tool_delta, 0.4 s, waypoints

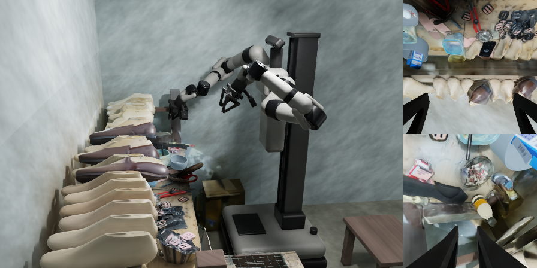R -161 624 1968, -47 85 23, -82 -33 -47, 19. L 91 452 1574, -57 82 -2, 7 2 -100, 89. Camera 859, 0 34 94, 100 0 0

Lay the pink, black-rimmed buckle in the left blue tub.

R501498500501500500501 L445615534507498448500
